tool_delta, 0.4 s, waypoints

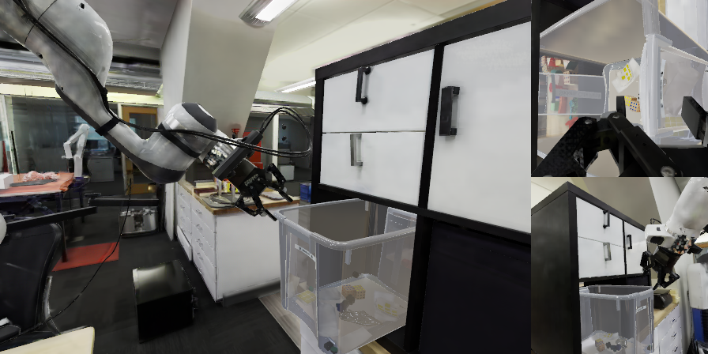R 41 169 609, 75 65 -6, -63 70 -33, 56. Camera 542, 0 15 99, 100 -2 0

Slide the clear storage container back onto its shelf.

R493508577501497500501
